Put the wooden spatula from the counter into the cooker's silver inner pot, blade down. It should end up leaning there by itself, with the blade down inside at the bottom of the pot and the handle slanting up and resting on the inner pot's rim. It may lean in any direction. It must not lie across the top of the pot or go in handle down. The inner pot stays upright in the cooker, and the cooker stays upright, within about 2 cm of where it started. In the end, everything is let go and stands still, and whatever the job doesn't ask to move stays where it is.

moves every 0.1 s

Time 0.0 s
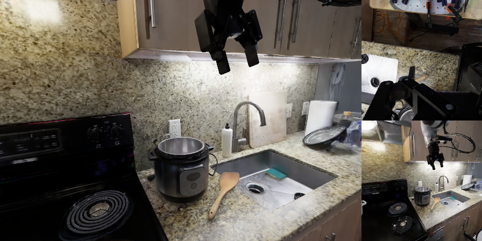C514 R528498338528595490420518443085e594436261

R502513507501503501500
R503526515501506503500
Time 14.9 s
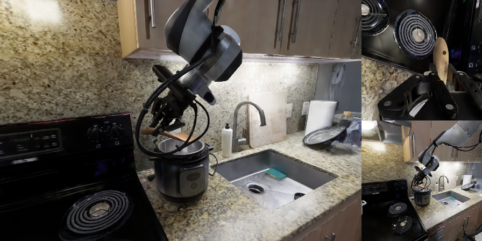C514 R474541381435576502442448563023e579441295

R492515535480503520490
R499514531485502516490
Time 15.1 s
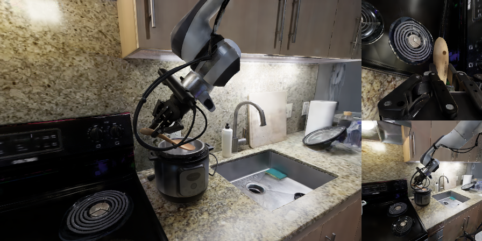C514 R474543385429570498448449569023e580443302

R503516528488501513490
R502513522490500511490
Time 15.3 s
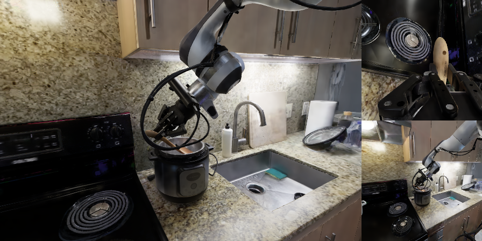C514 R476547389425566495452451573023e581446308

R501511517491500510490
R502508515492500509490
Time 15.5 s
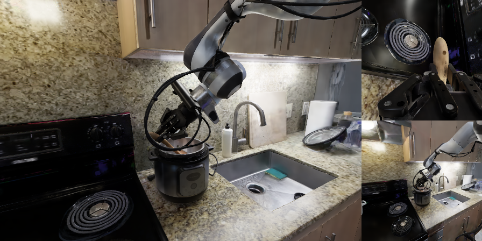C514 R476550391422563494455452575023e581448311

R502506514493500508490
R500502510495499506490
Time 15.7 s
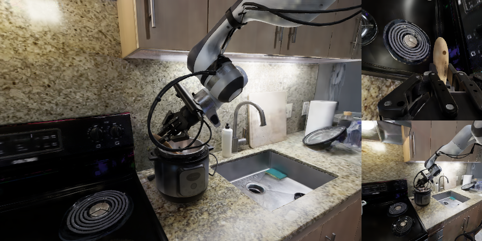C514 R477552393421560493457453577023e582449314

R499501508496499505490
R498500507497498504490
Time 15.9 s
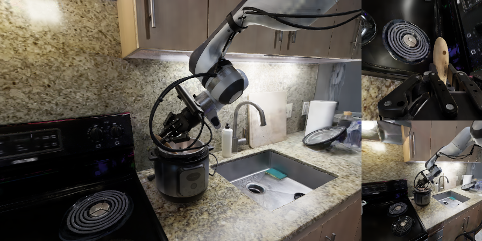C514 R478553394420559492458453577023e582450315

R498500506497498504490
R499501507497498504490
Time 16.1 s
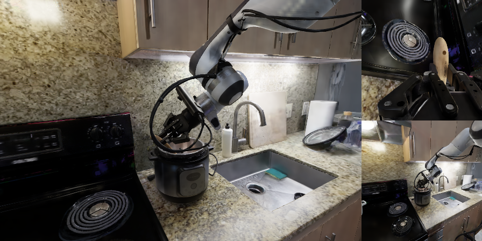C514 R478554394420559492458453578023e582451316

R500502507497498504490
R501502507497499504490
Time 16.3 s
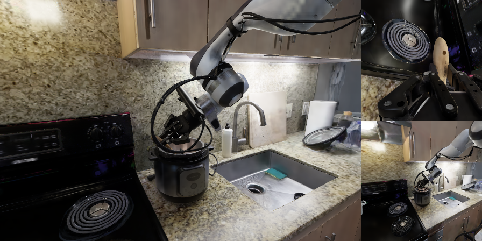C514 R478555395419558492458453578023e583451317

R500500506498499503490
R499497504498498503490
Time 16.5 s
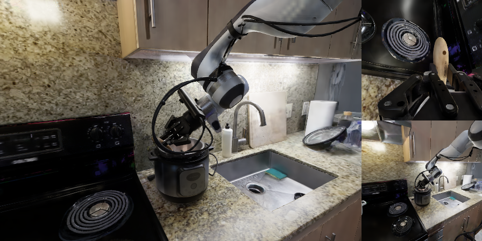C514 R479556395419558492459453578023e583452318

R498495503498498503490
R498494503498498503490
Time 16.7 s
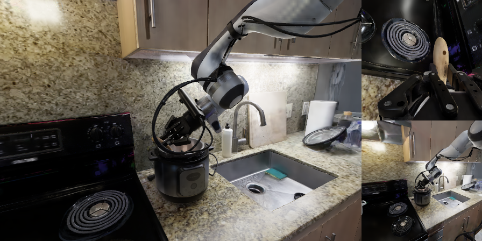C514 R478556396419558491459453578023e583452319

R498494502498498502490
R498494502499498502490
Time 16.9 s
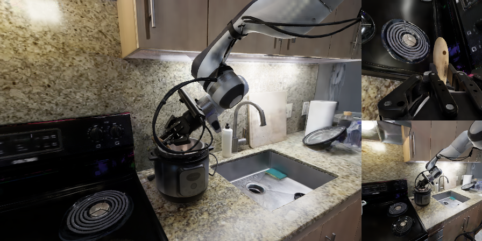C514 R478555396418557491459453578023e583452319

R499495502
R499498501
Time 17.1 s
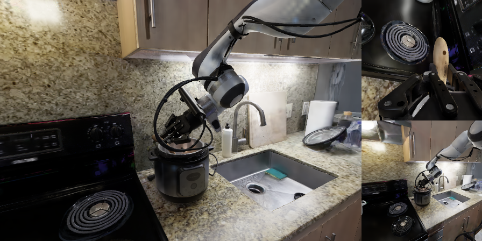C514 R478554396418556490459453578023e583452319

hold
R499501499
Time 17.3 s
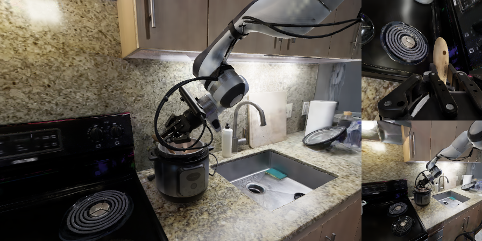C514 R478554396417556490459453578023e583452319

R499501499
hold
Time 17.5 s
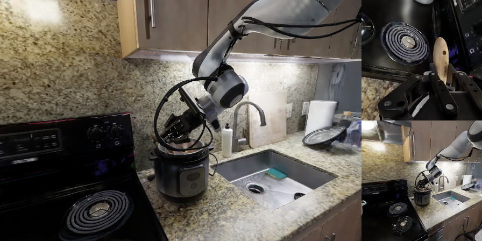C514 R478554396418556489459453578023e583452319

hold
hold
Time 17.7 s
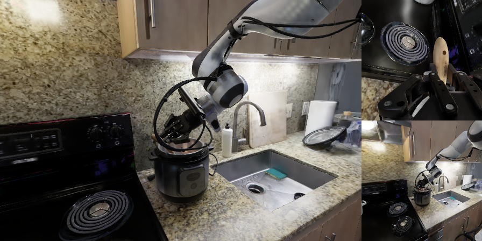C514 R478554396418556489458453578023e583452319

hold
hold
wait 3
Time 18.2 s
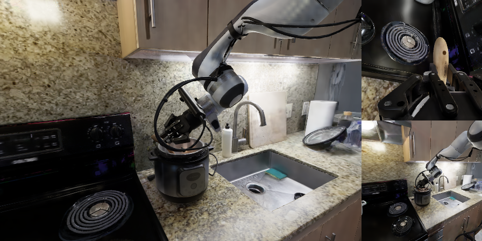C514 R478554396418556489458453578023e583452319

R500500500500500500524
R500500500499500500524
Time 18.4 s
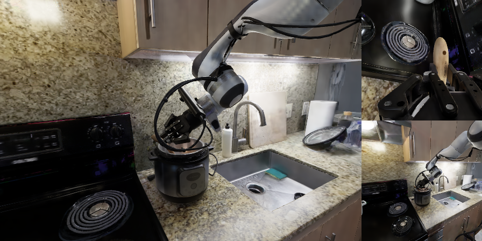C514 R478554396418556489458453578027e583452319

R500500500499500500524
R500500500499501500517
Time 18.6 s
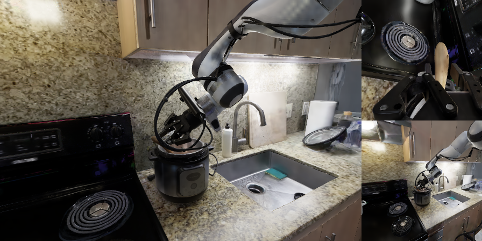C514 R478554396418556489458453578043e583452319

R500501499499501500508
hold
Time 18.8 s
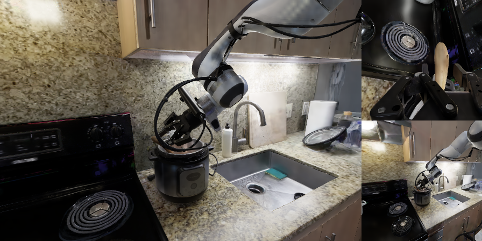C514 R478554396418556489458453578047e583452319

hold
hold
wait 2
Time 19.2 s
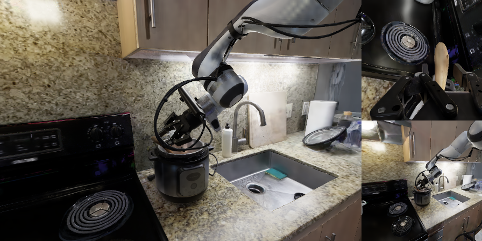C514 R478554396418556489458453578047e583453319

hold
hold
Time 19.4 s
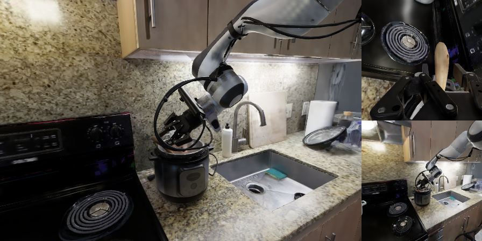C514 R478555396418556489458454578047e583453319

R509493500500500500508
R517486500500500500508
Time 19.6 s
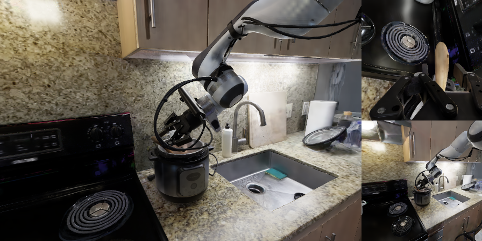C514 R478554396418556489459454578052e583452319

R528472498500500500537
R536459494500500500530
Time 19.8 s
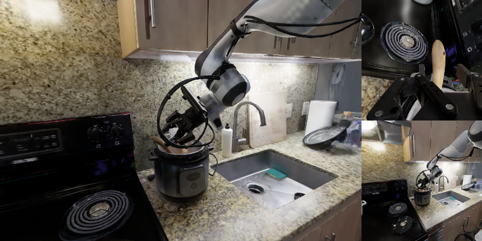C514 R481552398417555490459454579062e584451318

R537447487500499499528
R535441480501499498519
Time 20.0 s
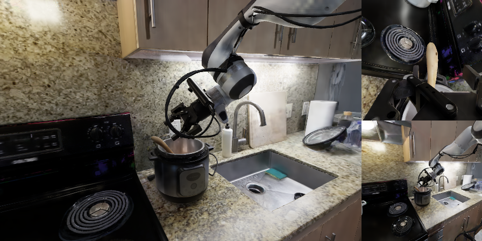C514 R485544398416554490460453579079e586448313

R526456479501499498510
R518474480501499497500
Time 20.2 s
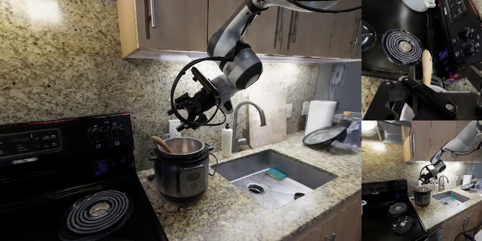C514 R488537397416554490460453579085e586445308

R512491484500499497500
R509499488
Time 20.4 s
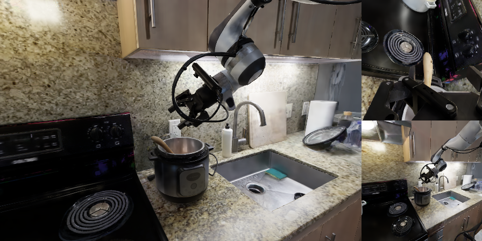C514 R489535395417555490460453578085e586443305

R507501491
R507500493
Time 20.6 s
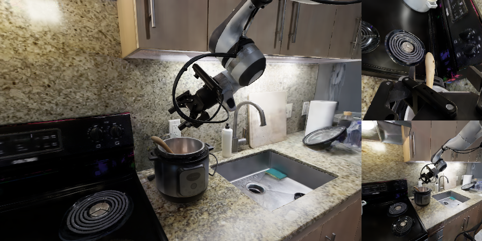C514 R489536394417555490460453579085e586443305

R506499495
R505497496
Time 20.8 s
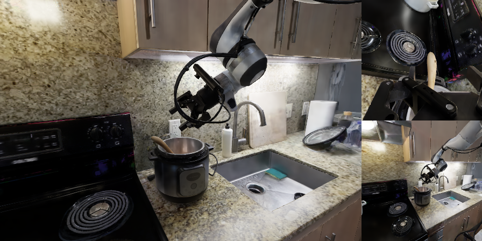C514 R490536394417555489459454579085e586443304

R503497497
R501498498
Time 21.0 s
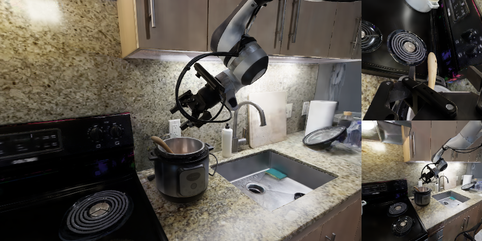C514 R491535393418556489459454578085e587443303

hold
hold
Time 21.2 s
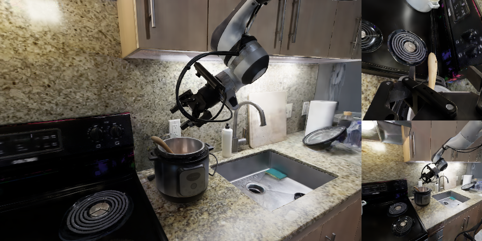C514 R491535393418556489458454578085e587442303

R499501501
R499501501
R499501502
R499501502
R499501502
R499501502
R499501502
R499501502
R499501502
R499501502
R499501502
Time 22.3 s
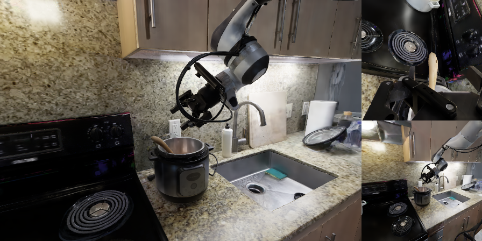C514 R491536393418556489458454578085e587442303

R499500502
R499500502
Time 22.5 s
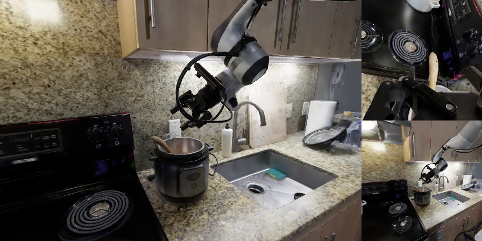C514 R491536393418556489458454578085e587442303

R499499502
R499499502
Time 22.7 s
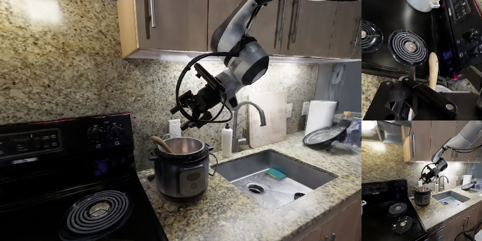C514 R491536393418556489458454578085e587443303

R499499502
R499499502
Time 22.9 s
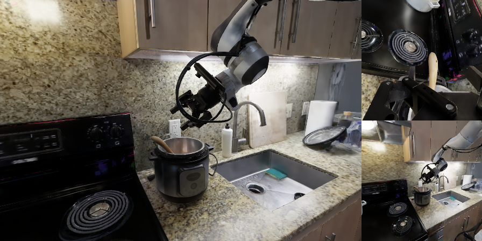C514 R491536393418556489458454578085e587443303

done
